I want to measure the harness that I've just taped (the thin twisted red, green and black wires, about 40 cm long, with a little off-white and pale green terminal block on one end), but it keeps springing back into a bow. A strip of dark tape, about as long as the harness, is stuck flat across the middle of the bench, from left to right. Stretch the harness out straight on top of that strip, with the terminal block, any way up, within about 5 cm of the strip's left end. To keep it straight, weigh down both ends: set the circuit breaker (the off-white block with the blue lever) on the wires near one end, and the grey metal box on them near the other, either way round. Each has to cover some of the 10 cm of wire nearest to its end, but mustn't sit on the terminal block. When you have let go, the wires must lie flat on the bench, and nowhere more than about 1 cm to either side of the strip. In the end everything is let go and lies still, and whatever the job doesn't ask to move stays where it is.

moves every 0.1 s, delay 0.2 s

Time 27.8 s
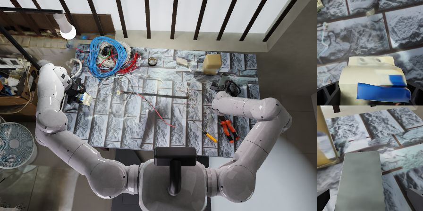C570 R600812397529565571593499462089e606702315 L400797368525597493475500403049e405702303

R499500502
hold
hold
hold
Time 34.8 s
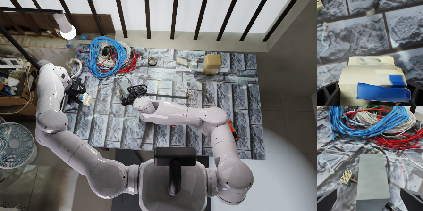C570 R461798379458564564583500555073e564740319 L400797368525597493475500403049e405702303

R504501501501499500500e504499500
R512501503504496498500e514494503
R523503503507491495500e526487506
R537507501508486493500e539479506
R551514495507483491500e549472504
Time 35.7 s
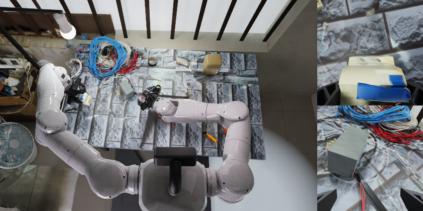C570 R489805375447564555558480579073e589725320 L400797368525597493475500403049e405702303

R580520440489487493500e553465471
R569514433487489496500e547469466
R554507433486491499500e540475465
R539502440488494501500e531482468
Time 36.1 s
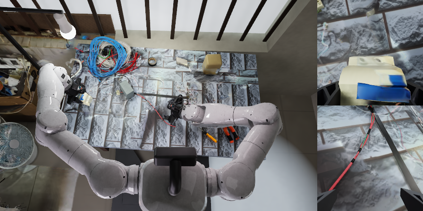C570 R521813352444576534537486592073e610711311 L400797368525597493475500403049e405702303

R525499452491496502500e522488474
R512498469494498502500e513494484
R504499488e505498493
R500499497
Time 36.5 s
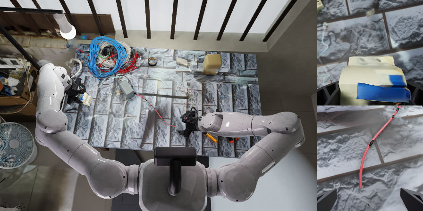C570 R533813333442579519531499595073e621705302 L400797368525597493475500403049e405702303

hold
hold
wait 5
R496505501500500500460
R491510503500500500460
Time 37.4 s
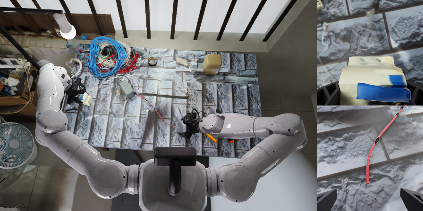C570 R533813333441579519531500595073e621705301 L400797368525597493475500403049e405702303

R489512505500500499467
R490511505500500500486
R491510505500500500495
R493509504
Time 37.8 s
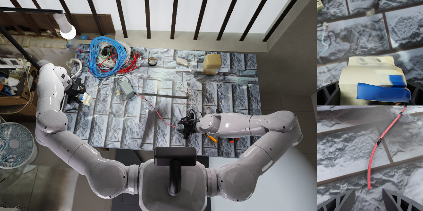C570 R529816333441579518530501595028e618707304 L400797368525597493475500403049e405702303

R494506504
R495505503
R496505504
R496504503
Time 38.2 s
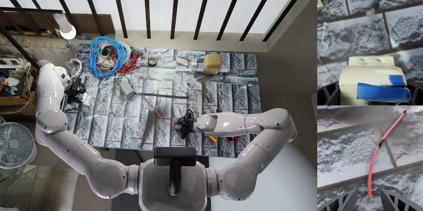C570 R526819334441579518530501595027e615709307 L400797368525597493475500403049e405702303

R497504503
R497503503
R497504503
R496504503
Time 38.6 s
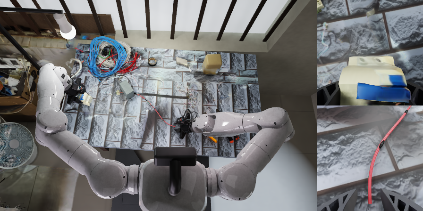C570 R525821335441579518530501595027e614711308 L400797368525597493475500403049e405702303

R498502502
R499500502
R500500502
R500500502
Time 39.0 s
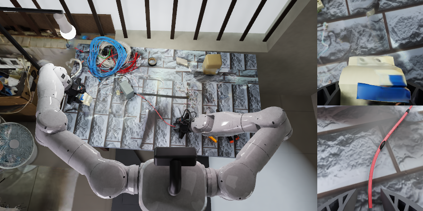C570 R524822335441579518530501595027e613711309 L400797368525597493475500403049e405702303

R500500502
R500500502
hold
hold
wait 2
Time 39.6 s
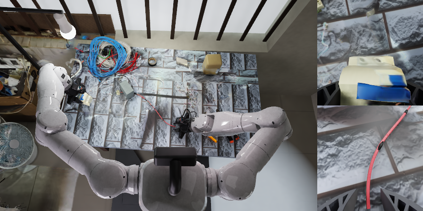C570 R524822335441579518530500595027e613711309 L400797368525597493475500403049e405702303

R500500500500501500473
R500500500500501500473
R500500499500500500486
hold
hold
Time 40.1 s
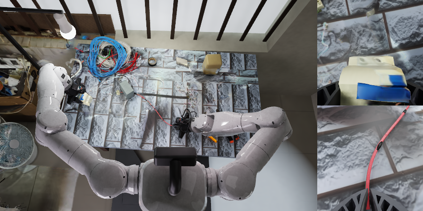C570 R524822336442579519531500595003e613711309 L400797368525597493475500403049e405702303

hold
R505498506500499500498
R511495512500498500497
R517495521501497500498
R518497524501497499498
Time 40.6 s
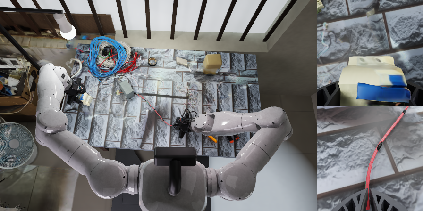C570 R526821337441579517529501596003e613710309 L400797368525597493475500403049e405702303

R519500525501497499497
R518500525501497500498
R518501525501497499497
R517500526501497499497
